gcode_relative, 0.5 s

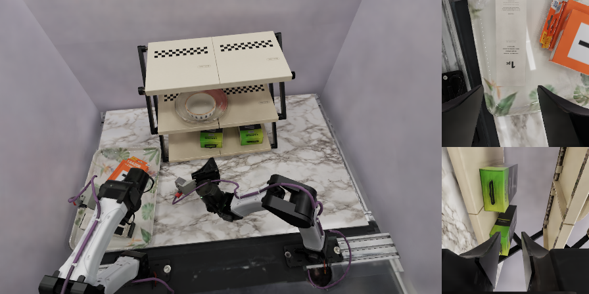R 345 28 127, 97 19 -18, 18 2 98, 25. L 158 361 152, 14 69 -71, 98 -20 0, 71. Camera -140 20 962, 55 -4 -83, -10 -99 -2

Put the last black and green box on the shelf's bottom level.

M2
